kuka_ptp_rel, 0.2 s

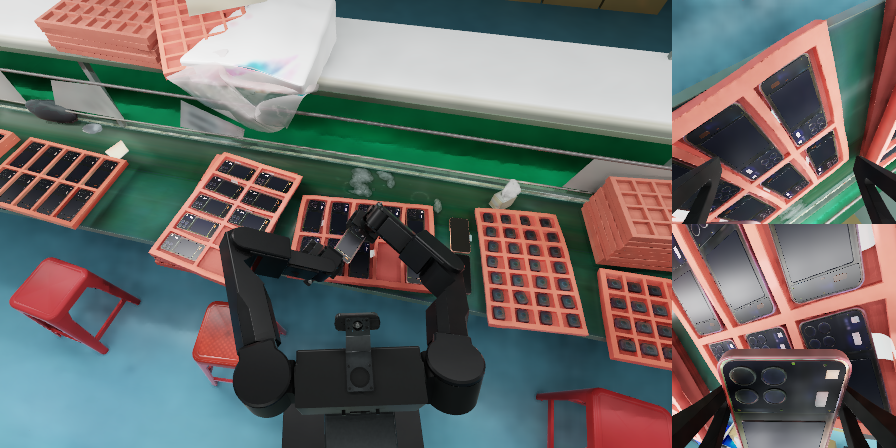R joints -63 12 62 -61 -109 -65 44, 579 -42 123, 17 37 -91, -48 -77 -41, 76. L joints 84 -17 -121 102 -105 -62 64, 463 104 133, 41 27 -87, 48 75 45, 96. Camera -149 40 1312, 54 0 -84, -3 -100 -2

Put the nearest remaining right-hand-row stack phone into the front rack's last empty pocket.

R: PTP_REL {A1 -2.71, A2 2.40, A3 8.16, A4 0.64, A5 1.01, A6 2.70, A7 8.40}
R: GRIP(36.2)
L: PTP_REL {A1 -0.94, A2 -4.53, A3 4.97, A4 0.33, A5 3.33, A6 0.83, A7 -0.42}
L: GRIP(97.8)
